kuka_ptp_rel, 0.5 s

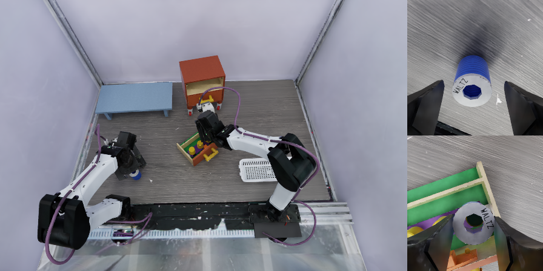R joints 43 97 61 -9 19 14, 344 -38 98, 71 23 -67, 35 -94 4, 43. L joints -11 63 34 -47 -15 -44, 180 290 51, 28 20 -94, 58 -82 0, 72. Camera -164 -24 929, 51 0 -86, -1 -100 -1

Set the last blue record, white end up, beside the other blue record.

R: PTP_REL {A1 0.00, A2 0.00, A3 0.00, A4 0.00, A5 0.00, A6 0.16}
R: GRIP(0.0)
L: PTP_REL {A1 0.68, A2 0.35, A3 0.00, A4 0.30, A5 0.81, A6 0.91}
L: GRIP(0.0)
